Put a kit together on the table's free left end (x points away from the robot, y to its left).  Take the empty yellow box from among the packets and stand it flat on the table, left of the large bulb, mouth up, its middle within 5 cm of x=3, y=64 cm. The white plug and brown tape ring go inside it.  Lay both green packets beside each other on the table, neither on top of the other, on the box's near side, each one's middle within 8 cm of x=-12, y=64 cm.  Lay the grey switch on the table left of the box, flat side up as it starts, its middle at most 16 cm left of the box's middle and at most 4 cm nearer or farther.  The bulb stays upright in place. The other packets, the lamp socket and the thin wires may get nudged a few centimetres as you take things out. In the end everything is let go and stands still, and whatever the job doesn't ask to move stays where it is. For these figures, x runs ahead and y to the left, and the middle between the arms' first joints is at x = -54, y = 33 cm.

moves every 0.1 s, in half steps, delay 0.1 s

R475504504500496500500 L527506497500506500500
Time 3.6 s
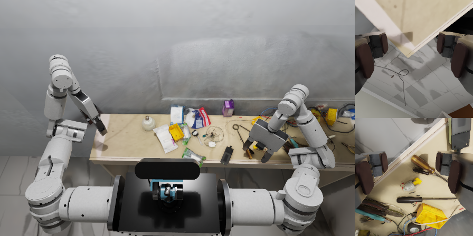C559 R609783362500600498426502567101e658724334 L389754392501600491573493432102e362712367

R446508503500490500500 L555516488501516498500
R414512507502482501500 L588522484503524500500e517502507
R390514510502476501500e400536564 L613530479501530498500e522496511
R384514511502476501500e386540564 L615532476500534500500
R382516507500476503500 L618530478500534500500
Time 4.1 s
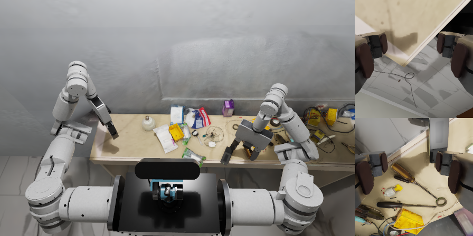C559 R587785366500600500417500555101e645727343 L412760389499600494557495418102e370712369

R414512503500482500500 L624530478500534500500
R443508501500488500500 L622532476503534500500e572502512
R471504499e455524508 L623532475504534498500e570506505
R493502495e464530499 L619530474505532496500
R493504493 L623530472505532493500
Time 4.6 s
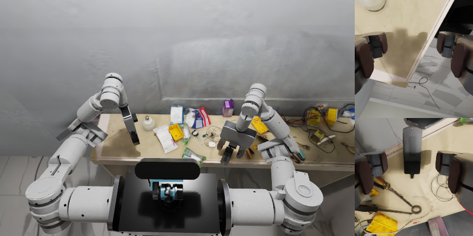C559 R574787367500600501412500547101e630731350 L445767385499600499529499404102e389714372

R495502494 L621530471505534493500
R496502495 L621530468505534493500
R498502496e480518498 L619530467503532492500
R498502496e477520498 L620532465501532491500
R495502497 L620530465500532490500
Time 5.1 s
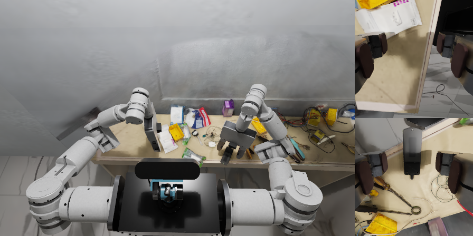C559 R574787367500600500412500547101e627734350 L478775378507600503498503400102e407716370

L620530465500532490500
L618530466501532491500e564512479
L613528465501530491500
Re481514499 L610528465501528491500
Re481514499 L580520473499520494500
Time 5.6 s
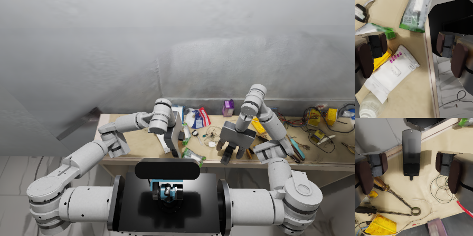C559 R574787367500600501412500547101e626735349 L509783372516599502470507405102e421718366

R496500499 L552512478498514496500
L526506487500508497500
L506502492
L502502494
L502502494
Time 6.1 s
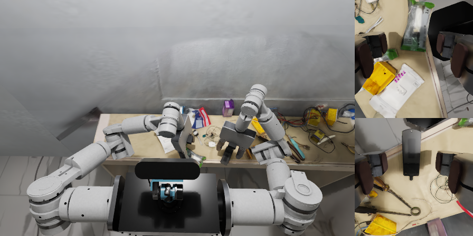C559 R574787367500600501412500547101e624736349 L516784370518598501465508407102e426718365

L503502492
L503500492
L501500496
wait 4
R501518498500500500485 L493518503497508505495
R503536500500500500485 L484538508494516508495
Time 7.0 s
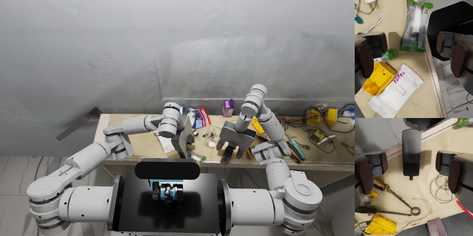C559 R573788367500600500412500547085e625738348 L515787369516599499461505408095e426718364

R504552498498500499490 L480558511494518508500
R503562495498500499492 L479570509494518508500
R503552495 L488560504497510505500
R502538497 L494546501e501542481
R501528498 L498532499e505542479
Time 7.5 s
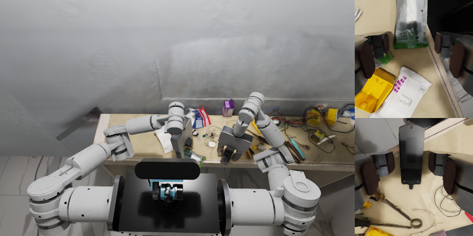C559 R574801367500600500412500547077e628744342 L511801372511599494450501413097e426721363

R501522498 L498528496
R501512498500500500469e497512490 L501514496498500499473
R501504498500500500469e493510495 L500504500500500500473
hold
L501500498500500500507
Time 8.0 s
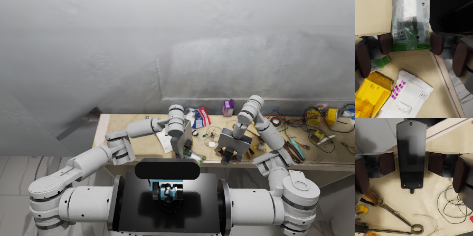C559 R574805367500600500412500547046e628746340 L512804370511599493450500413071e426726361

hold
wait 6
R500498500 L500498500
R500496500
R499482502 L500484500e510504493
R499470502 L499468502e513498495
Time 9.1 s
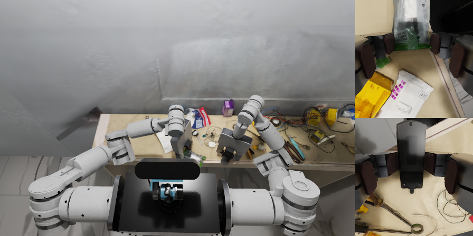C559 R574803366501600500412501547046e628745341 L511803371511599494451500413069e427725361

R499454502 L504452498
R499442502 L503442500
R498452503 L502452501
R498466503 L502466501
R499484502 L502484501
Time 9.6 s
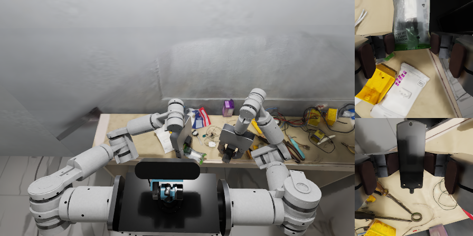C559 R574792366501600500412501547046e624740346 L511792371511599493450500413069e429721362

R500496500 L500496503
hold
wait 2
R476494503500516500500 L477484508500506500500
R452490502500530500500 L451468517500514500500
R414492503502544501500 L418464530498526499500
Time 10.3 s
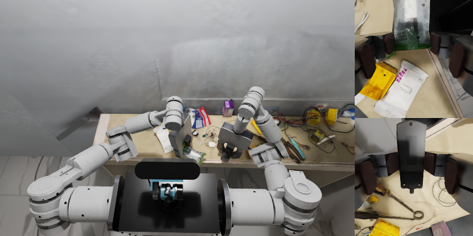C559 R569790367500600500418500557046e617740348 L507787372511599493445500416069e425719364

R387496503502558501500 L390466537498536499500
R377500501500558500500 L377480538498536499500
R375502500500560500500 L375496539498536499500
R372502500499560502500 L370502538498538499500
R372502500499560502500 L371500536498538499500
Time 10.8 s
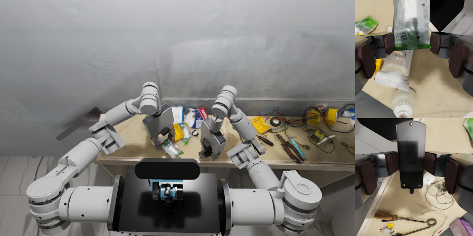C559 R538790368500600500466500594046e590739351 L475783381508599487418499443069e404718370

R380518500500554500500e417484493 L371500536497538500500
R388534499500548500500e435486491 L371502536496538499500
R424548500500530500500 L373508537498534499500
R452556498500512500500 L372514539500532500500
R480546498498506499500 L375522539503532500500e423510484
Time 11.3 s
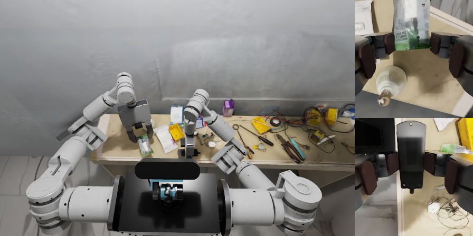C559 R513800370500600501503499600046e574738349 L440784391503598483403499477069e380718370

R495532497e519502504 L376530540504530501500e422516479
R498516499e524492512 L379538536503528500500
R506504502 L379540536504526501500
L412552524504514501500
L449564510
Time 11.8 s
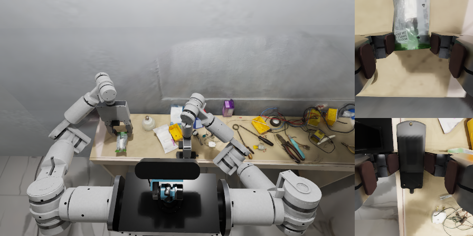C559 R512804369500600500503500600046e576739349 L410795401499599487400499501069e362720364

L477552501
Re513490509 L497536498
Re515490510 L498518499
R503500502 L500504497
hold
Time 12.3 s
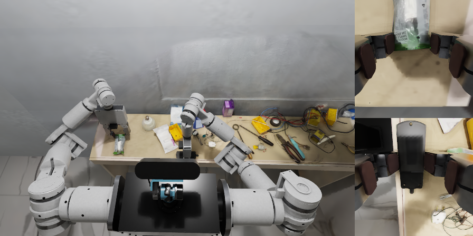C559 R512804369500600501503499600046e577738350 L408803401500599487400500502069e357724361

hold
hold
hold
hold
hold
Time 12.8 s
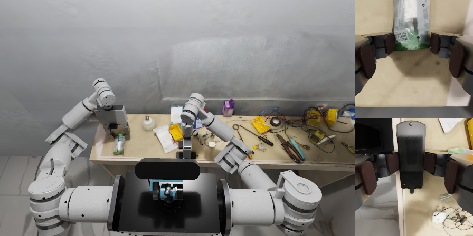C559 R512804369500600500503500600046e577738350 L408803401500599487400500502069e357724361

R500500500500500500527 L500498500500502500521
R500498500500500500527 L500498500500502500521
R500498500500500500507 L499498502500500500506
hold
R500478500 L500472500
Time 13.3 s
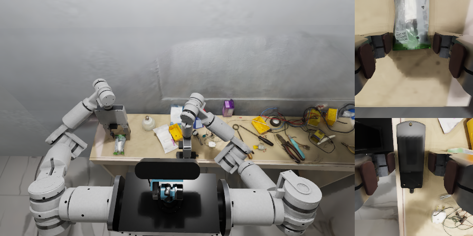C559 R512804369500600500503500600071e577736351 L408803401500599487400500502090e358723362

R500456500e502468521 L500446500
R527438504502500501509e519464528 L535430493504488501500
R555428512503500500509 L567424481507476500500
R580454525500504500513 L598446472509468501508
R599478533500506500511 L616470467512458504507
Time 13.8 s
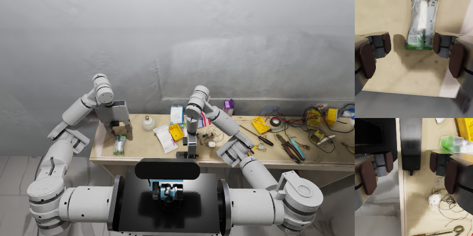C559 R523790371500600501504499600087e584731355 L419787397500600491402498482095e366720365

R605490545502512501508 L623480462512458501500
R601494555502516501505 L624484460510460500505
R595498553500516500505 L625488459506456499505
R587500550500516500500 L625492459503454500500
R564500538500512500500e533508494 L624498460500454497500
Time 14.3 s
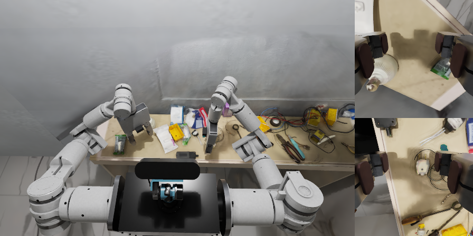C559 R549789383500600501516499599100e602731357 L453783387502600499420501440100e390723368

R543500526500508500500e512510494 L622502459499452494500
R517500510 L621504458496450495500
R503500502 L622504456495450494500
L623506458497450493500
L623506458497452493500
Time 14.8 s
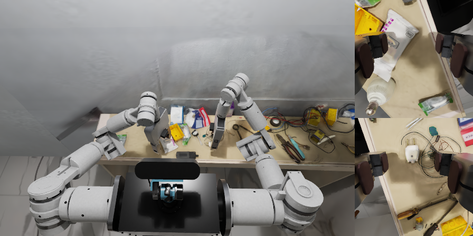C559 R555789387500600501520499598100e606732356 L485785377508600499460502408101e415725365

Re483510496 L616506457495454494500e568488484
Re479512495 L612506459495454494500e559480486
R495498497 L577502474500466497500
L554500479498480499500
L527500490498490499500
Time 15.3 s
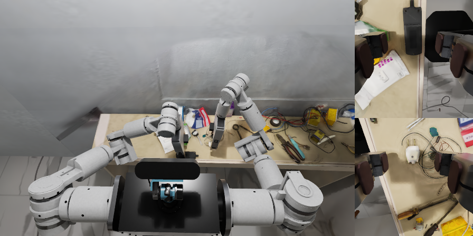C559 R554789387500600501520499598100e604733355 L511786368513599499497500400101e429724361

hold
hold
hold
hold
hold
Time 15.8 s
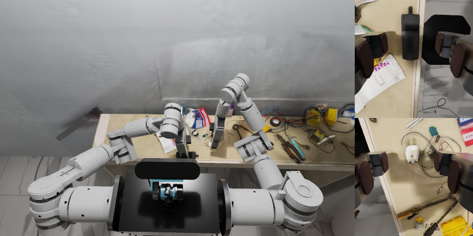C559 R555789387500600501520499598100e604734355 L512786367514599500497500400101e430722361

hold
R494514501500486500479 L499512502502500501494
R489528502498474499479 L500520503500500503494
R489552502498472499476 L499532504499498504488
R489572502498474499480 L498540506500498503489
R497558498498486499500e497534476 L498544503500498503495
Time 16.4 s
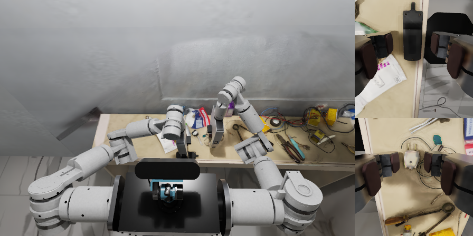C559 R551799388500600501499499600057e604737353 L512792369511599501498501400081e430724361

R501538496e495530479 L499546502
R497526498 L500538500
R498522499 L497530500
R501514498500500500482 L498522499
R501508498500500500483 L498518499
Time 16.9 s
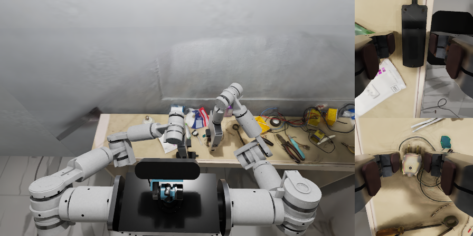C559 R551806387500600500498500600043e604742350 L512801369510599501499501400077e428728359

R500508500500500500493 L500516500e502522487
R500506500500500500484 L500514500e506522485
R500504500 L500510497498500499470
Re493508495 L500502497498500499470
R500500500e492508494
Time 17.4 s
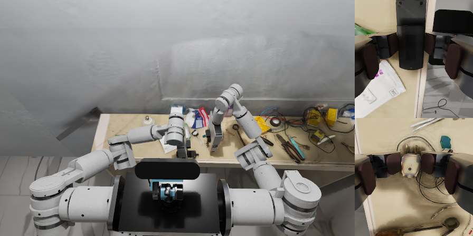C559 R552807388500600501498499600026e604743349 L511804369510599501499501400041e428731357

hold
hold
hold
L500500500500500500507
hold
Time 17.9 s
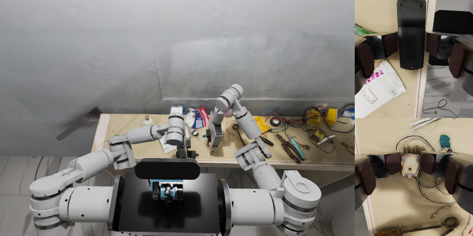C559 R552807388500600501498499600026e603743349 L511804369511599501499501400046e428731357

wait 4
R500498500
L500498500
R507480497 L500482500
R511462495 L500468500
R508436499 L502454501
R504416501 L503442500
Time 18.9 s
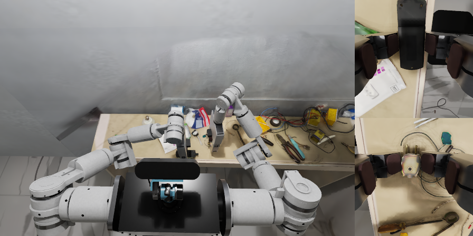C559 R554800386501600499498501600026e603740351 L511798369510599500499500400046e429729358

R499430504 L502452501
R499450504 L502466504
R499476502 L500482503
R499494502e490502500 L500494503
hold
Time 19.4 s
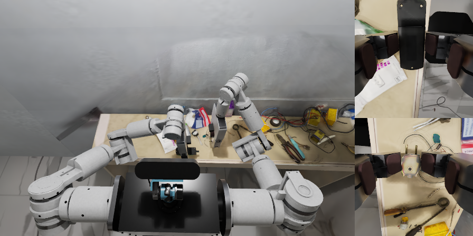C559 R554788387501600500498500600026e601734355 L511791369510599500499501400046e430723361

hold
hold
hold
R478494504500514503500 L479484502500494500500
R457488509502528504500 L457470506500488500500
R430486512503542507500 L428462515500478500500
